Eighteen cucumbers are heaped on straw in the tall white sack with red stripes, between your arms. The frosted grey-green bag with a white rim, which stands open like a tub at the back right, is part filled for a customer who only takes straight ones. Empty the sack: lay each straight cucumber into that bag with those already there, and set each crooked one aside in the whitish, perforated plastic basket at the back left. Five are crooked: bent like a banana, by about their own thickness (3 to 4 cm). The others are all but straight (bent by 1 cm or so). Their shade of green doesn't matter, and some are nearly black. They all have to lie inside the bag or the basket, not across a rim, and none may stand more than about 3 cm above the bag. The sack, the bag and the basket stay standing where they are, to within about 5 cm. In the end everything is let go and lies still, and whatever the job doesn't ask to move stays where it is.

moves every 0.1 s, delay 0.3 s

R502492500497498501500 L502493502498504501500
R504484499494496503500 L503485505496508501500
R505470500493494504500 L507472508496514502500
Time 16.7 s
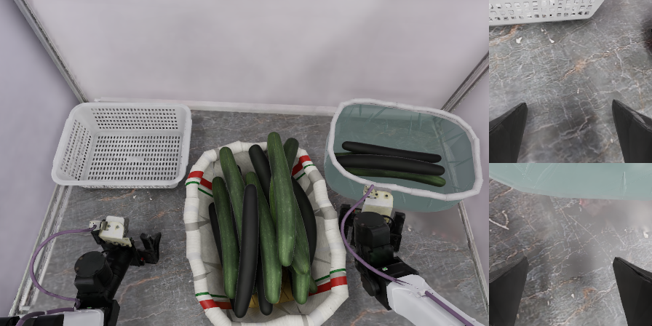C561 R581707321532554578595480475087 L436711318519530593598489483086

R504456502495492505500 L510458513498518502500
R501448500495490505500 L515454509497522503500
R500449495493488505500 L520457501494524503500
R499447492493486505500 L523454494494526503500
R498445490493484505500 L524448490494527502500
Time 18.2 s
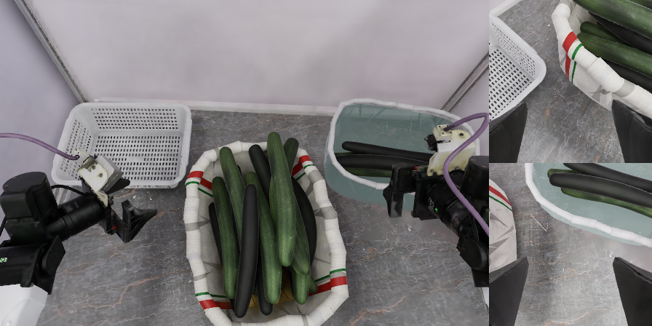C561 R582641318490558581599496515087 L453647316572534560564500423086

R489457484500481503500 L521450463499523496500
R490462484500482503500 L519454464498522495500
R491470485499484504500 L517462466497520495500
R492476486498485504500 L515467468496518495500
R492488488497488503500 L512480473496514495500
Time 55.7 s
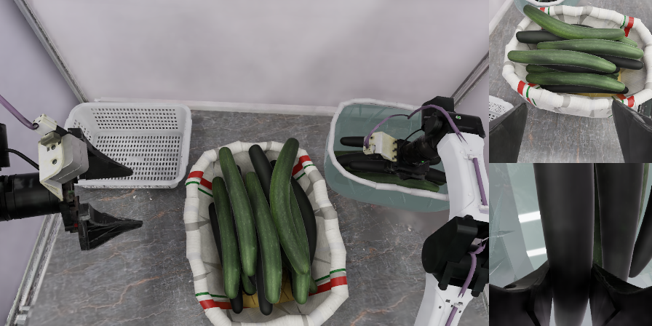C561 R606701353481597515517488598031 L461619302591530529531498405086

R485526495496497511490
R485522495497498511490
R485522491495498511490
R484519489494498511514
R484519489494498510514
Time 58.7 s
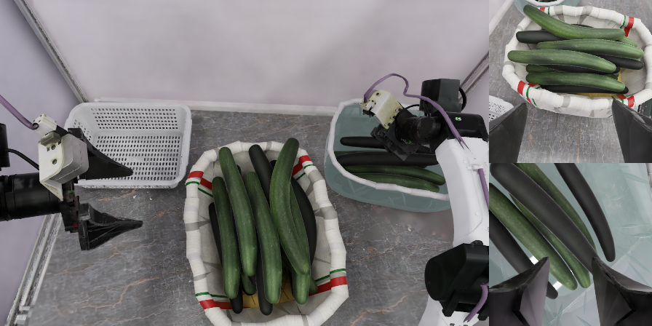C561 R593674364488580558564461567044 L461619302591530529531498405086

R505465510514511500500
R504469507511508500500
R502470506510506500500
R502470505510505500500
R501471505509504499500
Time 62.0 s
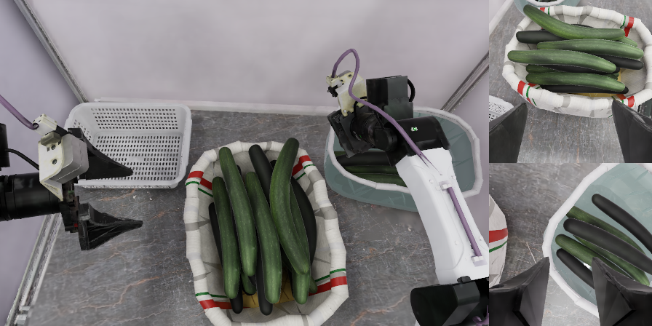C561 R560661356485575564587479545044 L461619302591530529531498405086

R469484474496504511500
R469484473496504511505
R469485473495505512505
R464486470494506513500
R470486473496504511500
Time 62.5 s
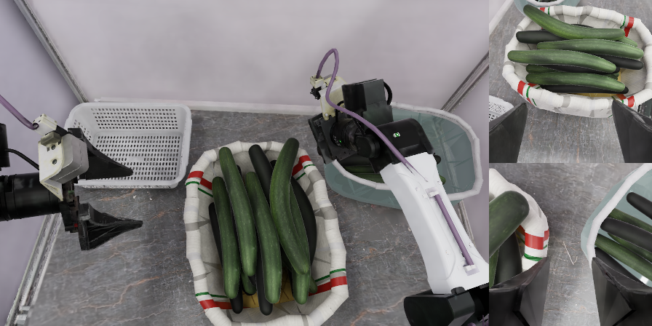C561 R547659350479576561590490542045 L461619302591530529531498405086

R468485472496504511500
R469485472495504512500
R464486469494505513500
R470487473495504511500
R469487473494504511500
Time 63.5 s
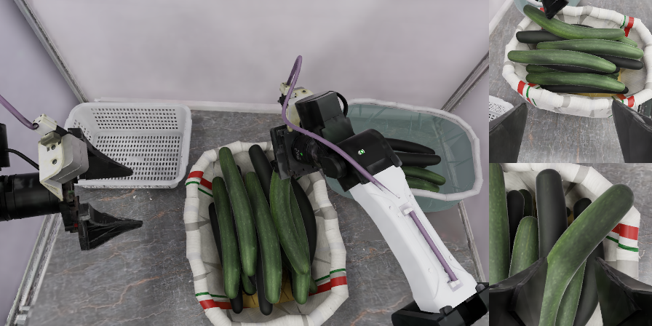C561 R521657336467577554592514535048 L461619302591530529531498405086

R475495479494504508500
R476496479494503507500
R480499483495503505500
R485500487495503504500
R487501490496503503500
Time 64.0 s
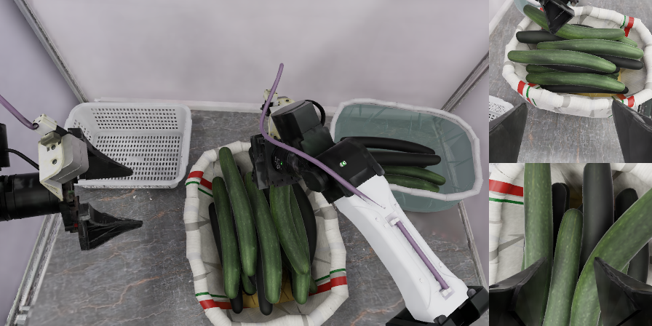C561 R510656329462577551591524533048 L461619302591530529531498405086

R489503491496503503500
R490505492495502502500
R490507493495502501500
R490508493496502501500
R491508493496502501500
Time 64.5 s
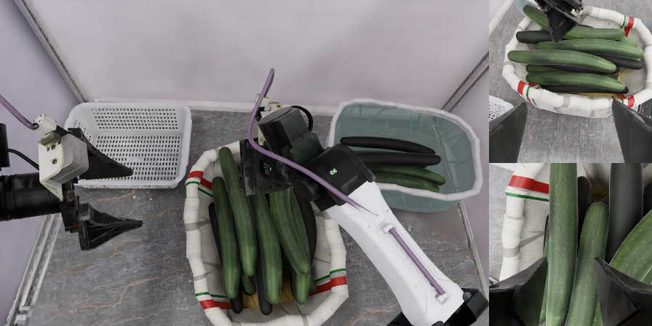C561 R505655326459576550591529530048 L461619302591530529531498405086

R494507493496502500500
R497507496497502500500
R499507498497501499500
R499507498
R499507498
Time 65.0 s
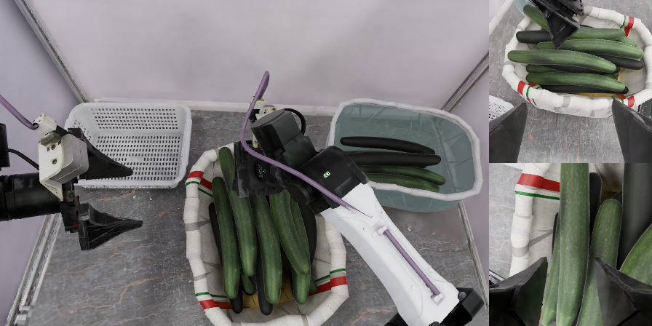C561 R503655324458576549591532528048 L461619302591530529531498405086

R499507498
R500504498
R500502498
hold
hold
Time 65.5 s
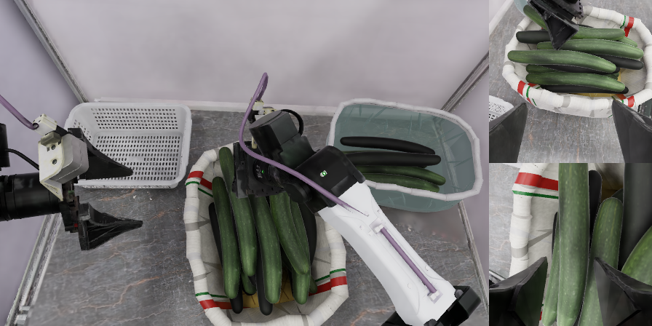C561 R502656324459578548591532527048 L461619302591530529531498405086

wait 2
R498502504502500500500
R496504508503500500500
R494507513504499500500
R492509517505499500500
R491516515503499499500
R492520511501498497500
R493524507500498496500
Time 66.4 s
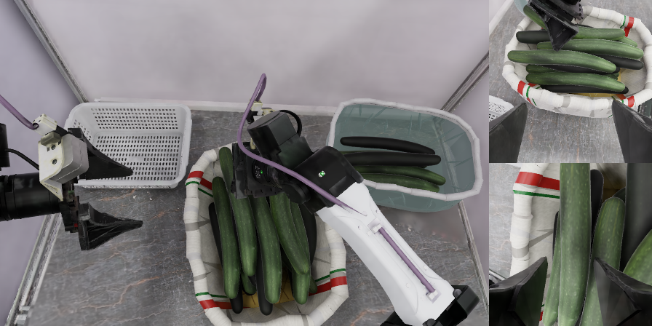C561 R501657325458577548591532527048 L461619302591530529531498405086

R494525504499498496500
R493525503499498496500
R494523503499498496500
R494521504500498496500
R496517504500498497500
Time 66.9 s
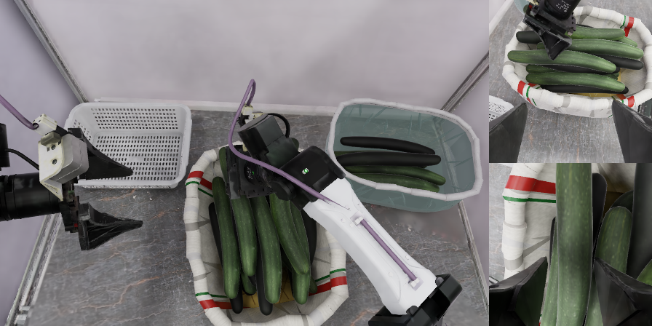C561 R499665326460580545591530527048 L461619302591530529531498405086

R497515504501498497500
R498513504501498497500
R498513504501498497500
R498516503500498497500
R500513504500499497500
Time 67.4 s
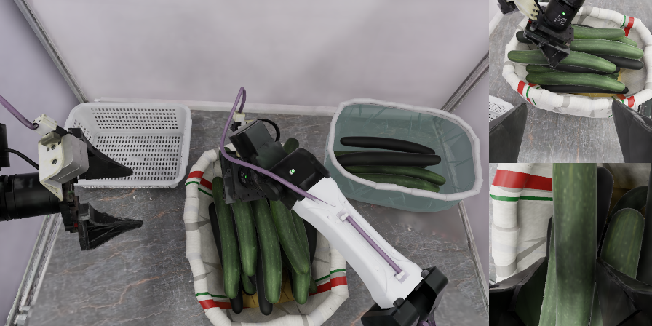C561 R497670326462582542592529527048 L461619302591530529531498405086

R500513503500499497500
R500515503500499497500
R500515503500499497500
R500515503500499497500
R500514503500499497500
R500514503499499497500
R501513502499499497500
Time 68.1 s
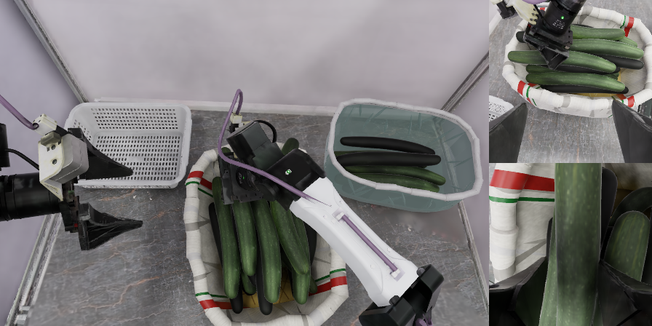C561 R496671326462583542592528528048 L461619302591530529531498405086

R502510501499499497500
R503506500
R503506499
R502506499
R502506500
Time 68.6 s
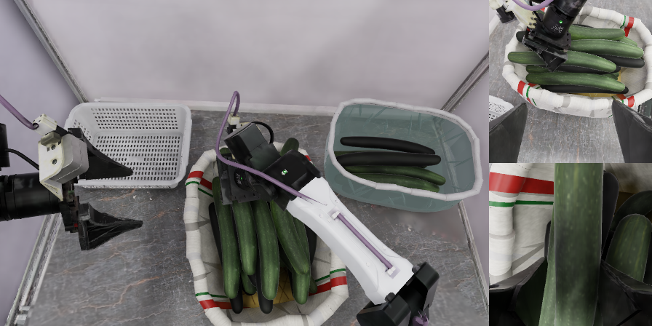C561 R496673327463583542592527529048 L461619302591530529531498405086

R503506500
R503505500
R502505500
R502505499
R502505500
R502505500
R502505500
R502505500499500499473
R502505499499500499473
R501504499499500500480
R497502497498500502488
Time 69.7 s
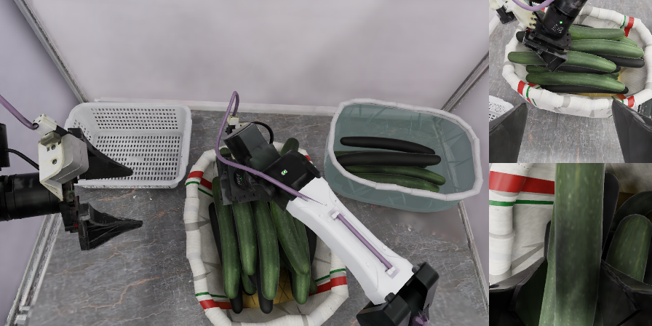C561 R496674327464583542592525529041 L461619302591530529531498405086

R497502497498500502488
R497502497498500501488
R498500497
R498497498498500502490
R499489498500500504490
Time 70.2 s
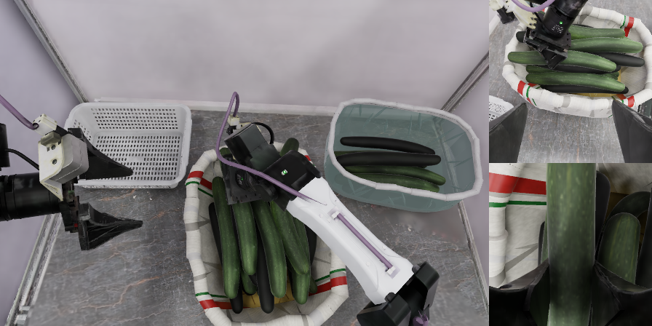C561 R497674327465583543593524529035 L461619302591530529531498405086

R500480498502500505490
R504468500503500506490
R507457501504500507490
R509447501505500508490
R511439502506500509490
R511440502507500509490
R509444501507500509490
R506452501507500509490
R504455500507499509490
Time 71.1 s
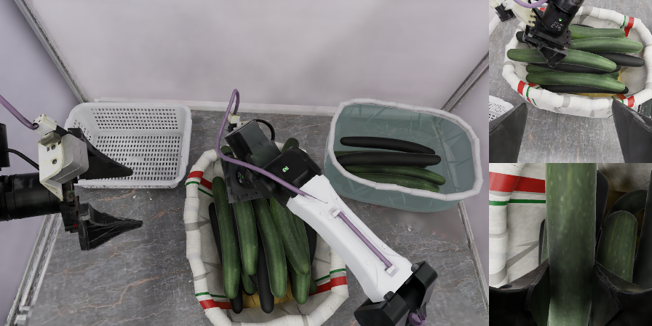C561 R498671328465584542593524529035 L461619302591530529531498405086

R504456500507499509490
R504456500507499509490
R504457501507499508490
R503460500507500507490
R502466500507500506490
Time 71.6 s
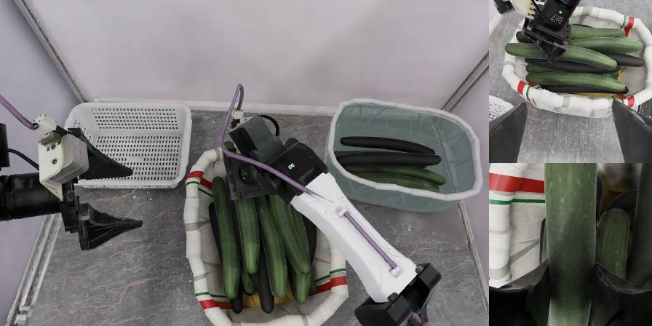C561 R499668328464583542592526529035 L461619302591530529531498405086

R498476498505500505490
R494489498502500504490
R492501501
R493509502
R494510503
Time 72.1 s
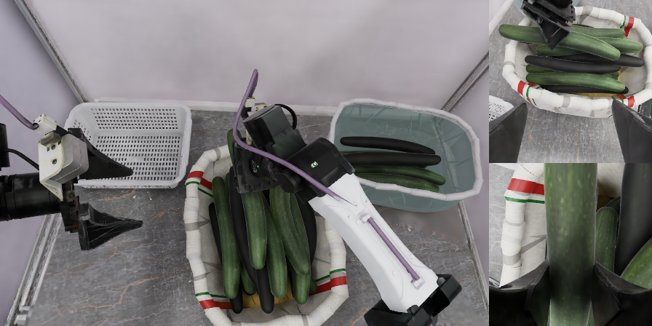C561 R502657328460578548591528531035 L461619302591530529531498405086

R494510503
R494510503
R495510503
R496510502
R497509501
R499507500
R500504499
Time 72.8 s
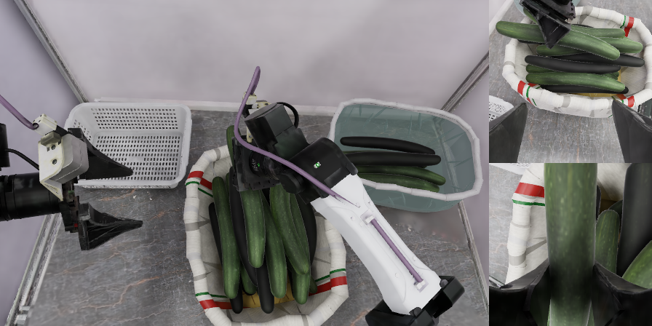C561 R501657329459577548590529531035 L461619302591530529531498405086

hold
hold
R500498499
R500498499
R500498499
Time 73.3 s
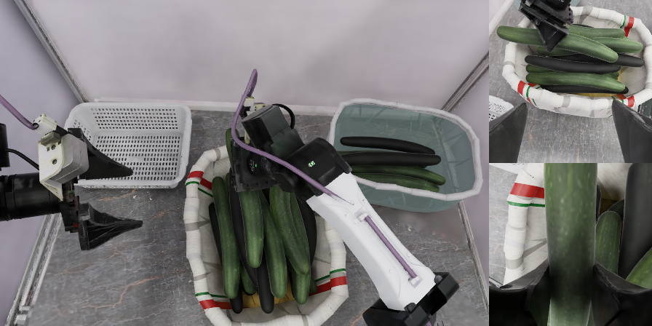C561 R500659329459578547591529530035 L461619302591530529531498405086

R500498499
R500498499
R500498499
R500498499
R500498499
R509491495497502502490
R519484491493504504490
R533481489491504503490
R545476487491503502490
R544475491495502501490
R548476492498499498490
R548478492502494495490
R548482492503491493490
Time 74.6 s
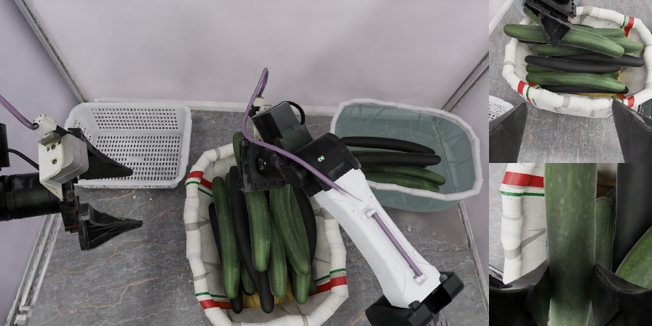C561 R508659327460582540591533523035 L461619302591530529531498405086

R551487496504488490490
R555492501504487488490
R557496503505486486490
R543495500504489489490
R541497502504488489490
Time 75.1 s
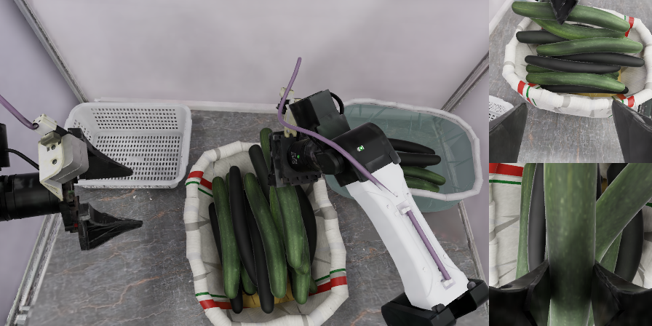C561 R523656328464585539592526530035 L461619302591530529531498405086

R542498504504487489490
R549500508505486487490
R542500506504489489490
R543502509504488488490
R542505510504487488490
